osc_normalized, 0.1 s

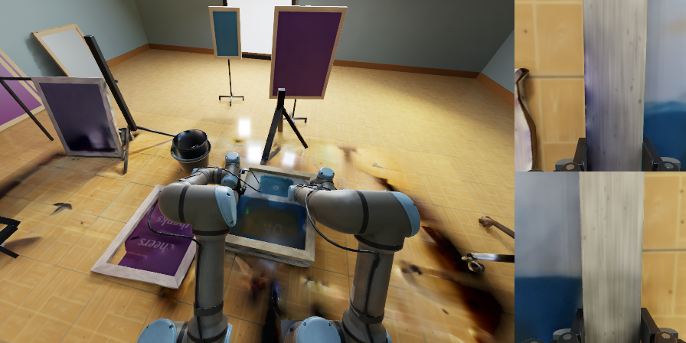R 607 -387 146, 0 0 -100, -24 -97 0, 46. L 713 65 150, 0 -1 -100, -23 -97 1, 46. Camera -59 -42 1145, 70 -2 -71, -1 -100 2

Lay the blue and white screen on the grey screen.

[-0.001, 0.003, -0.010, 0.000, 0.000, 0.000, 0.86, -0.001, 0.003, -0.011, 0.000, 0.003, 0.002, 0.87]
